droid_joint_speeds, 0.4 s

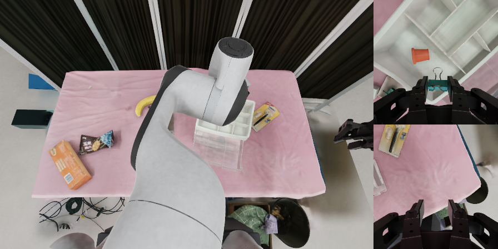R joints 0 -23 -32 -131 -12 111 -42, 364 -513 350, 0 0 -100, -47 -88 -1, 35. L joints 89 -26 -118 -105 -26 116 -7, 491 -125 260, 0 1 -100, -85 -53 0, 28. Camera 229 -31 839, 36 0 -93, 0 -100 0

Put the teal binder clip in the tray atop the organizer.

[0.00, 0.00, 0.00, 0.00, 0.00, 0.00, 0.00, 0.58, 0.06, -0.07, -0.06, -0.04, -0.08, 0.09, 0.05, 1.00]
